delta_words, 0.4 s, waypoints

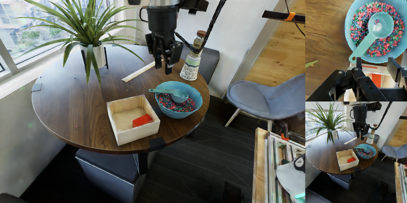R 58 233 414, 17 98 -3, 57 -13 -81, 46. Camera 401, 7 67 73, 99 -10 0

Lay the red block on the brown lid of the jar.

R left 61 down 81 near 92 tipnear 8 tipleft 3 open 1
